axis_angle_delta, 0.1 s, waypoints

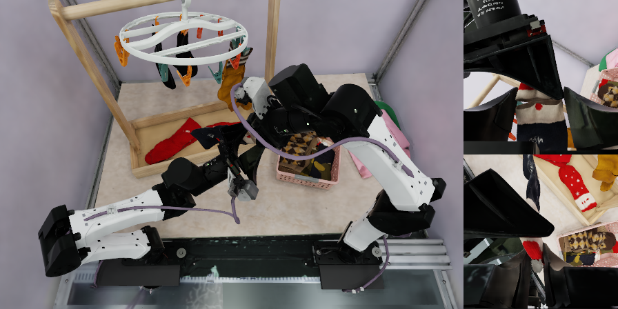R 201 -28 380, 34 60 -72, 87 -49 1, 17. L 203 -18 390, 39 -87 32, -26 -43 -86, 72. Camera -158 16 955, 48 4 -88, 0 -100 -4

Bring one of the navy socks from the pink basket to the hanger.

right position: 0.0 0.0 0.0; rotation: -0.34 0.78 0.52 0.4; gripper: 0.5
left position: 0.0 0.0 0.1; rotation: 0.18 -0.87 0.45 0.4; gripper: 6.3
